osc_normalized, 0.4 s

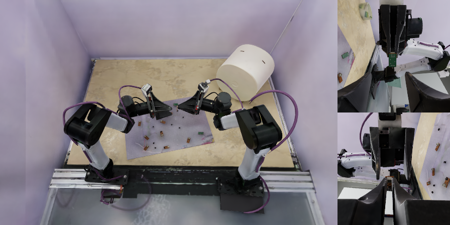R 308 -19 176, 21 98 2, 13 0 -99, 7. L 286 35 168, 32 -95 1, -11 -3 99, 53. Camera -139 -23 915, 48 7 -87, 8 -100 -3

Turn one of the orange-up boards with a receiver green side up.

[0.000, 0.001, -0.002, -0.001, 0.002, 0.001, 1.00, -0.002, -0.070, -0.004, 0.008, 0.001, 0.005, -0.24]
